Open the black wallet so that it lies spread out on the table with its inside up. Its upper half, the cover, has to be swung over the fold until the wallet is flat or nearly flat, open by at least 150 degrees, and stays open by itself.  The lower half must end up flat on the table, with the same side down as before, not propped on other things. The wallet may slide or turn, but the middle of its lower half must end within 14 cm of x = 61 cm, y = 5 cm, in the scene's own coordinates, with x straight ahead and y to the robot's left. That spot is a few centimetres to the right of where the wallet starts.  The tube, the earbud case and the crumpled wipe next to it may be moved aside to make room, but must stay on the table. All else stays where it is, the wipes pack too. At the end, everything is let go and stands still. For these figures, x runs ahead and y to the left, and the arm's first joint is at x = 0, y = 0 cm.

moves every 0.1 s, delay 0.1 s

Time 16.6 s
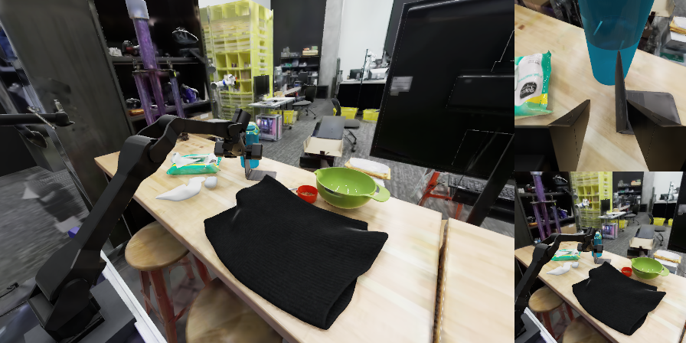C528 R479589446504568574599506489042

R489506502501497500500
R489506503501497501500
R488508503501497501500
R488507503501497500500
R489510502501497500500
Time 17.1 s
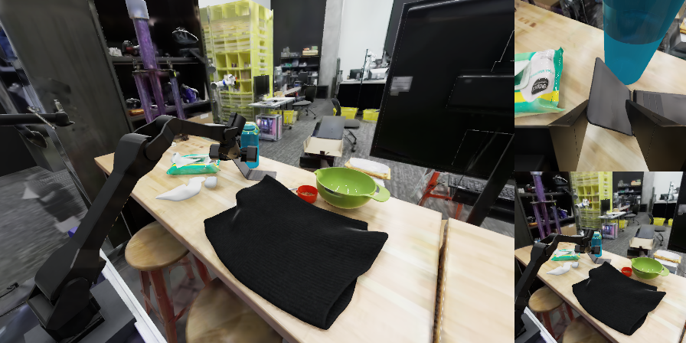C528 R474593447500566575600507494042

R489510502501497501500
R489510503501497501500
R493506502
R494508502501498500500
R493511502
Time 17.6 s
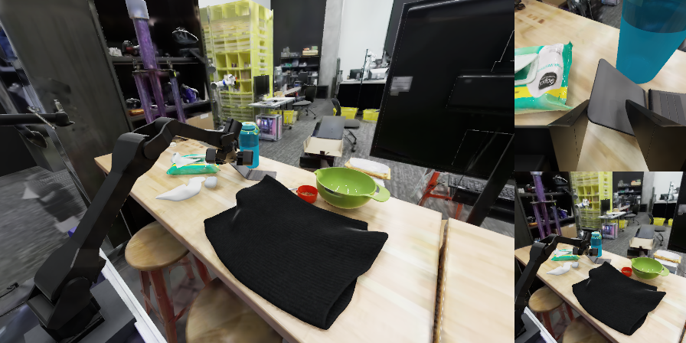C528 R469596448497565576600508498042

R494511501500498500500
R495510501
R494511501
R494509501
R493505501
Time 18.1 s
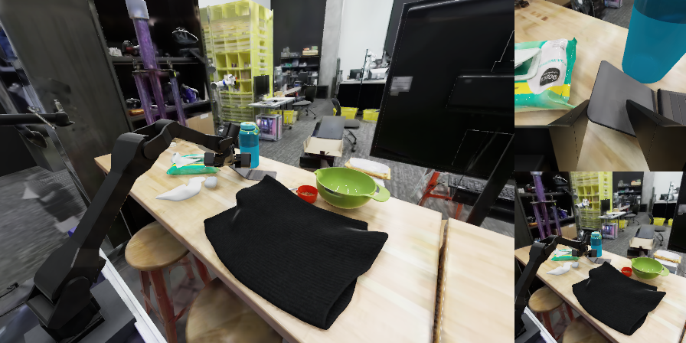C528 R467599449496564577600506500043

R494498497
R494492495
R497482488
R501473484
R502482489
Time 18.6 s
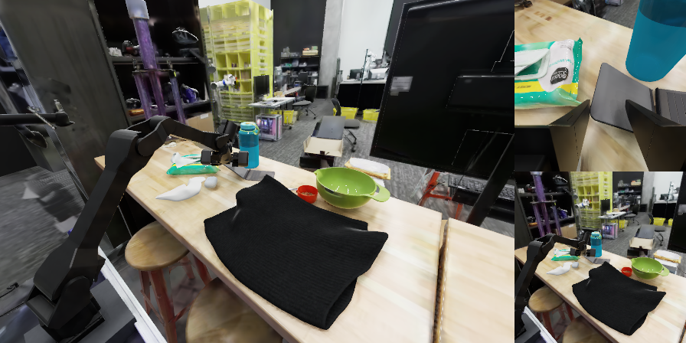C528 R465593445495565576600508500042

R501493496
hold
hold
hold
hold
